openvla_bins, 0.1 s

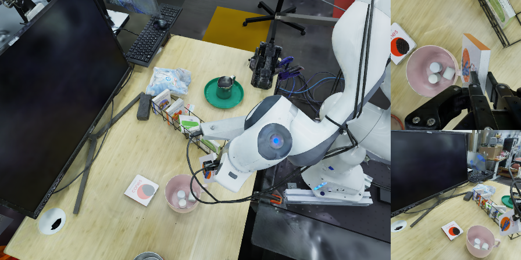R 66 110 809, -24 26 94, 94 -16 29, 15. Camera 972, 0 -52 -85

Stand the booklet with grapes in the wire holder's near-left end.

131 118 133 126 129 118 0
